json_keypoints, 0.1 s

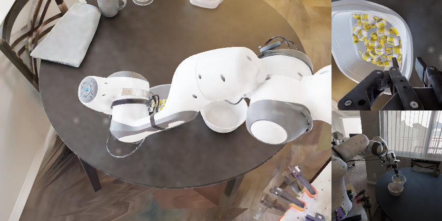R 683 191 48, 0 -49 -87, 43 79 -44, 33. Camera 163 580 1082, 38 -37 -85, -69 -72 0
{"arm": {"points": [683.1, 249.8, 152.8, 671.4, 170.0, 60.0, 694.3, 211.7, 36.5]}}

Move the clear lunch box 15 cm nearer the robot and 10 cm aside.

{"arm": {"points": [683.0, 249.9, 152.7, 678.5, 183.0, 52.7, 687.2, 198.7, 43.8]}}
